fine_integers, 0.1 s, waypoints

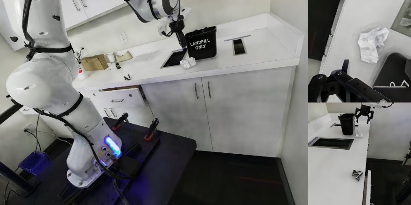R 650 -97 129, 22 4 -97, 81 55 21, 87. Camera -161 -500 374, 62 59 -51, 52 -80 -30
64963,-9679,12878,13988,26082,2096,8727

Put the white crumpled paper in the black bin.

66824,-9289,7461,13834,26030,2339,8731
